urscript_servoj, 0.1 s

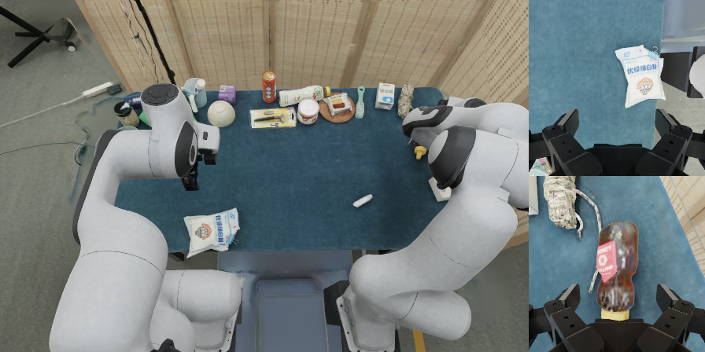R joints -26 27 0 -123 14 171 -64, 579 -551 88, 34 -13 -93, -35 -94 0, 85. L joints 1 -40 1 -153 1 111 46, 324 259 309, -3 0 -100, -100 0 3, 85. Camera -45 53 1088, 42 2 -91, 0 -100 -2
servoj([-0.4553, 0.4798, 0.0027, -2.1439, 0.2451, 2.9931, -1.1234]) # right
rq_move(0) # right
servoj([0.0142, -0.7006, 0.0157, -2.6782, 0.0159, 1.9441, 0.7999]) # left
rq_move(0) # left

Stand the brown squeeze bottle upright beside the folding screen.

servoj([-0.4663, 0.4901, 0.0139, -2.1393, 0.2549, 3.0035, -1.1397]) # right
